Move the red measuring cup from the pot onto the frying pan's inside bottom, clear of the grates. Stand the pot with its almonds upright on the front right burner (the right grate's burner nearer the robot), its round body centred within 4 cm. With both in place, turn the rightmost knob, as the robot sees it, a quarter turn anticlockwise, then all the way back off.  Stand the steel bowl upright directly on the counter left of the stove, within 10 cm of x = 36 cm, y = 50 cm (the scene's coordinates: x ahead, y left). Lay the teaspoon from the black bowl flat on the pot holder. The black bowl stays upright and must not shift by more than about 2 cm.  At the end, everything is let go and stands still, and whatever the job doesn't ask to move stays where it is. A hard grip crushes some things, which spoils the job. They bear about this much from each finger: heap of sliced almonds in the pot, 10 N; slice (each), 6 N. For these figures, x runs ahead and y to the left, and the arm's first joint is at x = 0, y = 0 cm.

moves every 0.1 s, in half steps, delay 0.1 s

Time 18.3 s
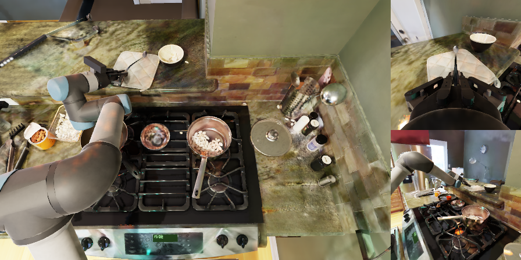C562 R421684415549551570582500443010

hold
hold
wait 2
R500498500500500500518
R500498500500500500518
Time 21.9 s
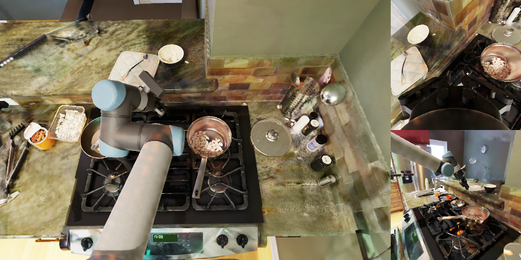C562 R471671363527584547567518428030

R626512400482512531500
R626512400484510530500
R624512401484510530500
R623512403484510530500
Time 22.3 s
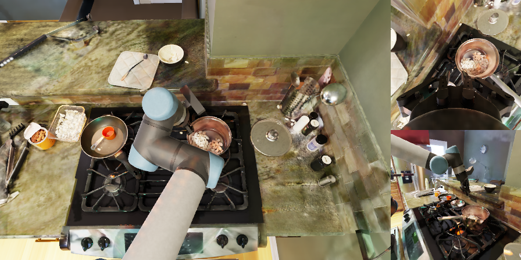C562 R494672345513593535558522422033

R622514402484512530500
R619524408485512529500
R614534414484510527500
R583554444488508522500
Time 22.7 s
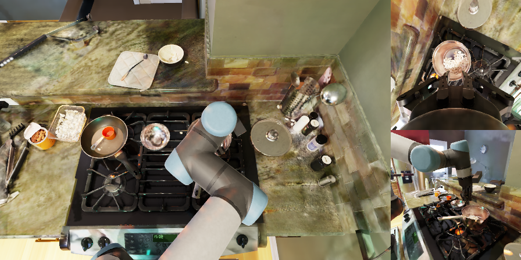C562 R516675328497597525548524416033

R555568467493506514500
R520564494497504507500
R507552500
R498528504
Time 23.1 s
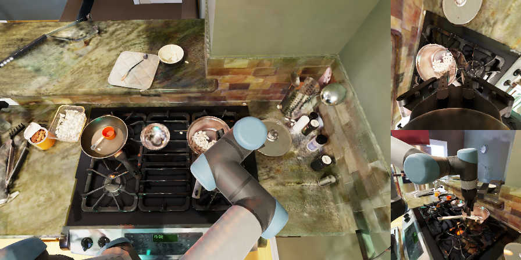C562 R525685322490597521543523413033

R500516500
R500506500
R500506500
R500506500
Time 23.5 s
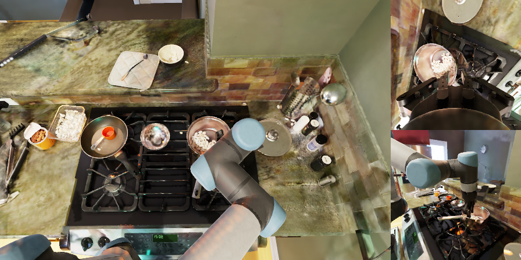C562 R525687323490597521543523413033

R500504500
hold
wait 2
R498514501
R496526505
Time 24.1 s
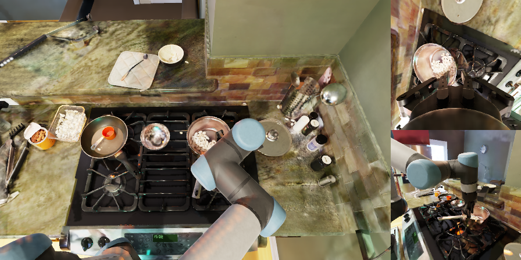C562 R525688323490597521543523413033

R495550510
R493566514
R493562512
R492546510
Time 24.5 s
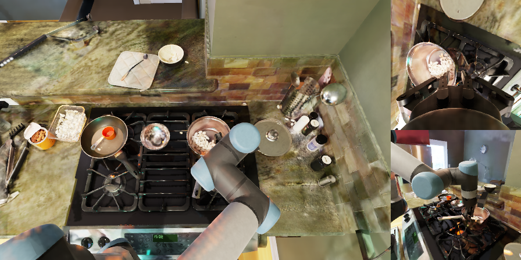C562 R524697325490597521543523413033

R496522505
R497510502
hold
hold
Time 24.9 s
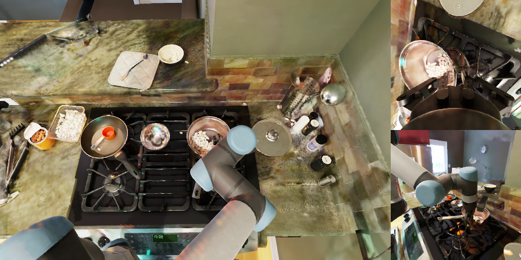C562 R523701326490597521543523413033

R499500498500500500467
R500500500500500500467
R500500500500500500468
R500498500500500500484
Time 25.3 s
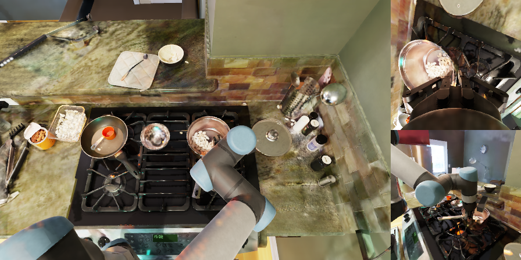C562 R523701325490597521543523413011

R500498500500500500494
R500498500500500500494
R501498502500500500494
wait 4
R500486500
R500472500
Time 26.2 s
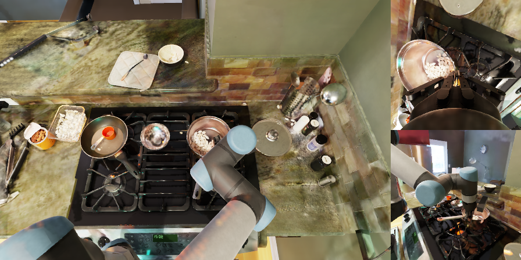C562 R523701325489597521543523413007

R499448491500506500494
R497434481502512499494
R494446447502532499494
R489468421502546499494
